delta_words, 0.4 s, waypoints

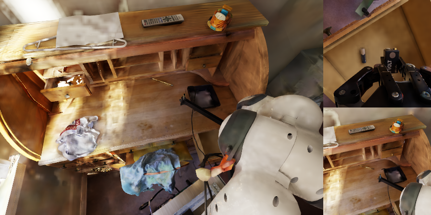R 412 854 279, -30 95 -4, -91 -27 32, 28. Camera 1026, 0 87 49, 100 0 0

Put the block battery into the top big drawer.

R left 7 down 81 near 3 tipaway 3 ccw 2 close 28
